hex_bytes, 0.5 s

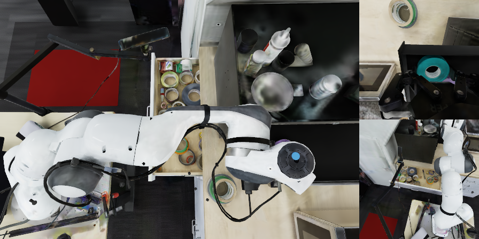R 308 748 12, 24 97 0, -3 1 100, 72. Camera 1091, 0 97 22, 100 0 0

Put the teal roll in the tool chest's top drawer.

80A80984B8008008009FB
